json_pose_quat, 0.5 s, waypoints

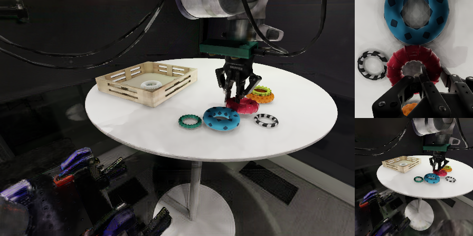R 610 -65 25, -5 0 -100, 1 100 0, 29. Camera 163 -321 262, 56 65 -52, 75 -67 -2
{"arm": {"position": [0.610, -0.065, 0.025], "rotation": [0.025, -0.006, -1.000, 0.002], "gripper": 0.029}}

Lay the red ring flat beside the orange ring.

{"arm": {"position": [0.625, -0.062, 0.026], "rotation": [0.002, 0.003, -1.000, -0.008], "gripper": 0.000}}
